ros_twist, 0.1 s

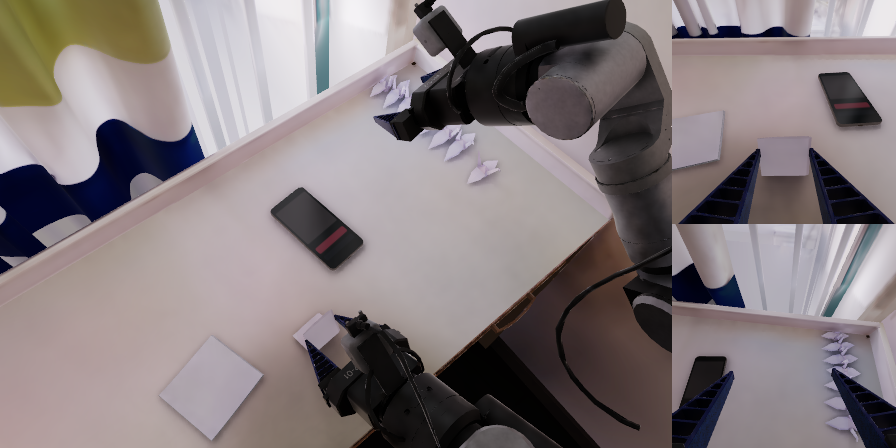R 534 -237 188, 80 10 -60, 13 -99 2, 103. L 364 41 63, 93 6 -37, 6 -100 -2, 51. Camera 197 157 713, 39 -31 -87, -62 -78 0

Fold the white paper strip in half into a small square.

right_twist: {linear: {x: 0.000, y: 0.000, z: 0.000}, angular: {x: 0.00, y: 0.00, z: 0.00}}
right_gripper: {position: 0.103}
left_twist: {linear: {x: 0.000, y: -0.018, z: -0.040}, angular: {x: -0.08, y: 0.68, z: 0.16}}
left_gripper: {position: 0.043}
